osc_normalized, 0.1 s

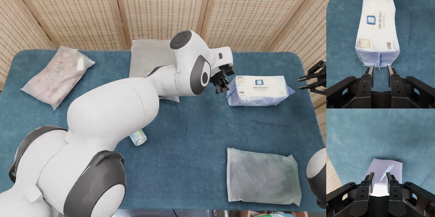R 676 -565 129, 18 43 -89, -97 -7 -23, 22. L 652 -253 129, 3 -60 -80, -100 -8 2, 22. Camera 245 -20 862, 37 0 -93, 5 -100 1

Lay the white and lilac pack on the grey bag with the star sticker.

[-0.003, 0.013, -0.060, 0.000, 0.000, 0.000, 0.49, 0.003, -0.012, -0.063, 0.006, 0.001, -0.014, 0.48]
